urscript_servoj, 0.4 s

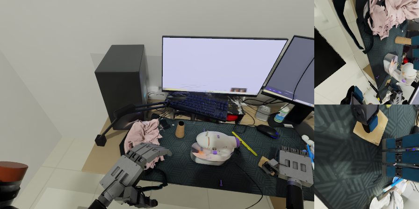R joints 103 -61 21 65 -73 -85 -57, 484 -573 18, 12 -24 -96, -44 86 -27, 30, tips -103 -67 135, -97 -109 134, -71 -124 130, -46 -140 127. L joints -121 -86 13 105 70 -70 72, 344 23 155, 0 -42 -91, 99 -10 5, 145, tips -105 36 147, -158 206 126, -127 222 126, -95 235 127. Torso joints 525. Base. Camera 128 1 744, 75 1 -66, 0 -100 -1
servoj([1.7949, -1.0565, 0.3676, 1.1286, -1.2695, -1.4884, -0.9989]) # right
rq_move(201) # right
set_thumb([-0.103, -0.067, 0.135]) # right
set_index([-0.097, -0.109, 0.134]) # right
set_middle([-0.071, -0.124, 0.130]) # right
set_ring([-0.046, -0.140, 0.127]) # right
servoj([-2.1100, -1.5029, 0.2288, 1.8265, 1.2187, -1.2186, 1.2501]) # left
rq_move(0) # left
set_thumb([-0.105, 0.036, 0.147]) # left
set_index([-0.158, 0.206, 0.126]) # left
set_middle([-0.127, 0.222, 0.126]) # left
set_ring([-0.095, 0.235, 0.127]) # left
set_torso([0.525])
set_base([0.000, 0.000, 0.0000])

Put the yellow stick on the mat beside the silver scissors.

servoj([1.7675, -1.0365, 0.3707, 1.1494, -1.2794, -1.5018, -0.9880]) # right
rq_move(194) # right
set_index([-0.097, -0.108, 0.134]) # right
set_middle([-0.071, -0.123, 0.129]) # right
set_ring([-0.045, -0.140, 0.127]) # right
rq_move(1) # left
set_thumb([-0.104, 0.036, 0.147]) # left
set_ring([-0.095, 0.234, 0.127]) # left
set_base([0.000, 0.000, -0.0002])
